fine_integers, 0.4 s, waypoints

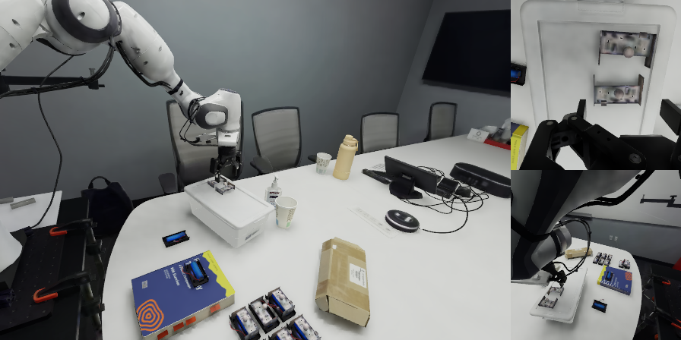R 660 197 176, -1 0 -100, 94 34 -1, 88. Camera 293 -611 664, 47 76 -45, 87 -49 8
66030,19660,17603,-18020,-25634,56,8820

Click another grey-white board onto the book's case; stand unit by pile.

66601,19565,13586,-18030,-25644,24,8820
